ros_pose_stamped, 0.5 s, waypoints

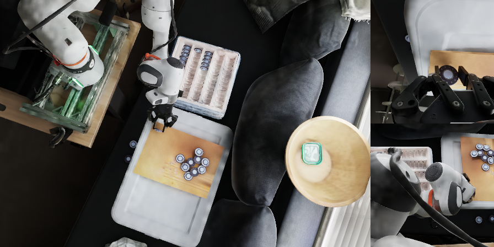R 345 -99 -148, -1 -64 -77, 100 4 -5, 41. Camera 553 -318 1200, -7 20 -98, 94 34 0
pose: {position: {x: 0.3450, y: -0.0989, z: -0.1477}, orientation: {x: 0.645, y: 0.684, z: -0.250, w: 0.230}}
gripper: {position: 0.0411}

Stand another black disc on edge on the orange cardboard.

pose: {position: {x: 0.3486, y: -0.1007, z: -0.1563}, orientation: {x: 0.643, y: 0.685, z: -0.252, w: 0.233}}
gripper: {position: 0.0552}
